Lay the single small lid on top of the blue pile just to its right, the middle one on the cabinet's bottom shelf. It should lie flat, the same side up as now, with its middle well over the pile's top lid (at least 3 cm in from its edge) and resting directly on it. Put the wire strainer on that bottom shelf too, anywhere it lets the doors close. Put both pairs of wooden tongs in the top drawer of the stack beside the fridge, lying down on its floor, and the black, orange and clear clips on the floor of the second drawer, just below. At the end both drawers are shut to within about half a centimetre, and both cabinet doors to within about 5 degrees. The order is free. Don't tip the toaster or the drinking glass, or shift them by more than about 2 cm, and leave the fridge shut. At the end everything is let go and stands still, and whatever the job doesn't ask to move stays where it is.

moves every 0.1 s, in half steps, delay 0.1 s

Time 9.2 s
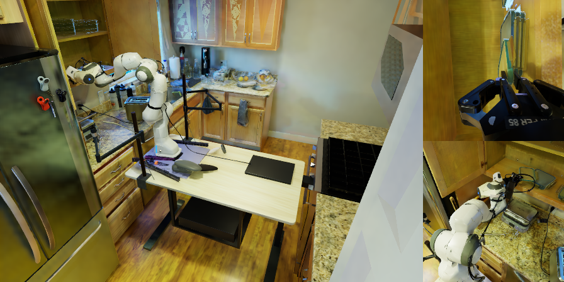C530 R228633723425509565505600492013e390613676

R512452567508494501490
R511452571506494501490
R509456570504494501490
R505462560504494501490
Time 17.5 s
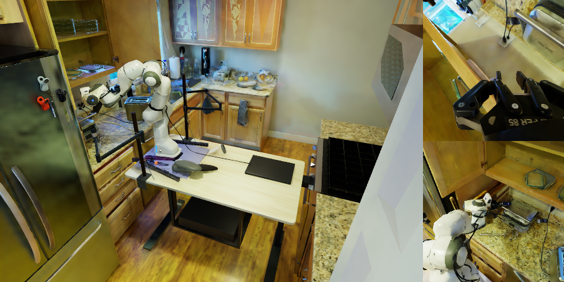C530 R255678708445528579456571445032e400615664

R538602463470526512500
R538598465472526511500
R538598463471526509500
R540600460470526512500
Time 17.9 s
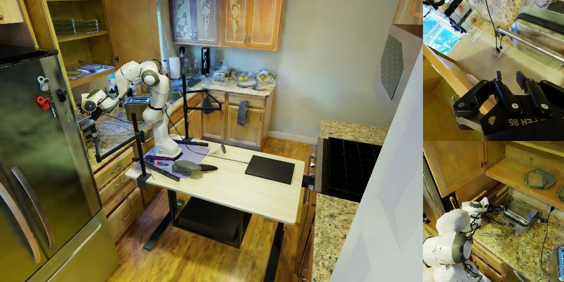C530 R257689702450533580446560442032e396614666

R538594463471524509500
R540594460471526509500
R541594458469528510500
R540588460471526509500
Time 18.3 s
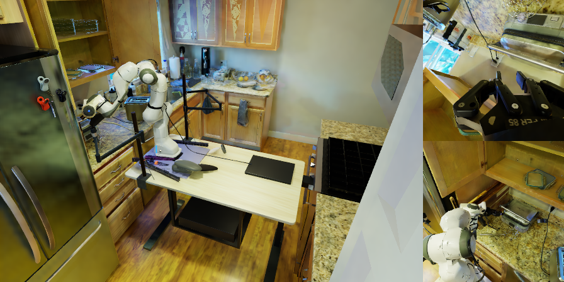C530 R262702696456541580433545441032e390614669

R539588456471526509500
R540590454471528509500
R539582458473526507500
R539586454470528505500
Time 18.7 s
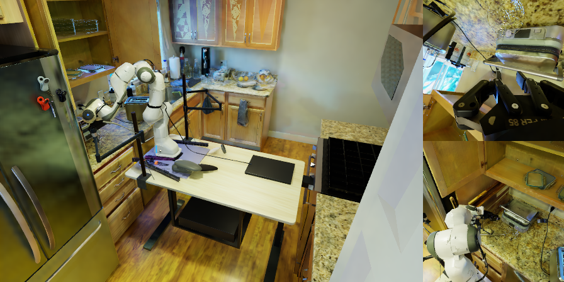C530 R265714689461548579423531443032e384614673

R540588452469528508500
R539580456472526505500
R540584454472526505500
R542588452472528505500
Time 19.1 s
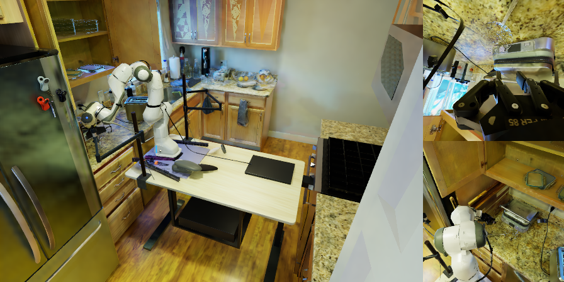C530 R268723684465556576416518448032e378615676

R540586454474526505500
R540590450474526505500
R538592450474526505500
R535588455476524504500
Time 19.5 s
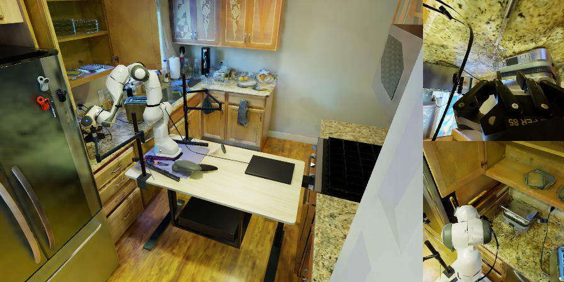C530 R272735676470564571409504458032e370617681

R530574464480520502500
R524564473486516499500
R519556480489512498500
R515550483491508497500
